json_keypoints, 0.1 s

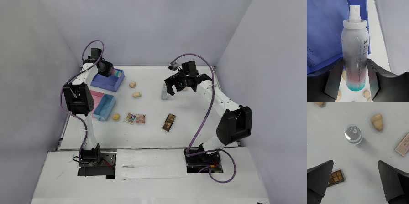R 386 -149 185, 54 45 -71, 64 -77 0, 87. L 587 283 130, 63 5 -77, 72 -40 57, 44. Camera -125 2 855, 52 -3 -86, -3 -100 2
{"right": {"points": [321.3, -202.4, 270.5, 352.3, -107.7, 184.9, 420.3, -190.3, 185.0]}, "left": {"points": [510.6, 276.7, 222.6, 609.8, 269.9, 148.1, 563.4, 295.4, 111.7]}}

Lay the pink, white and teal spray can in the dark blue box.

{"right": {"points": [321.2, -202.4, 270.6, 352.3, -107.7, 185.1, 420.3, -190.3, 185.2]}, "left": {"points": [542.7, 304.4, 226.9, 626.3, 317.9, 141.4, 611.1, 323.3, 129.6]}}
